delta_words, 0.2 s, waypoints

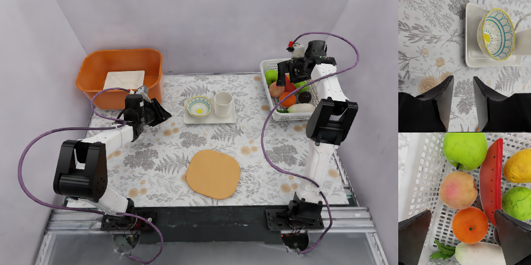R 387 722 711, -22 73 64, 95 1 31, 87. L -162 744 537, 38 54 75, 81 -59 1, 28. Camera 852, -2 86 52, 100 2 0

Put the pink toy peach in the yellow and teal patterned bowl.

R left 8 down 36 away 10 cw 1 close 4 L right 0 open 1
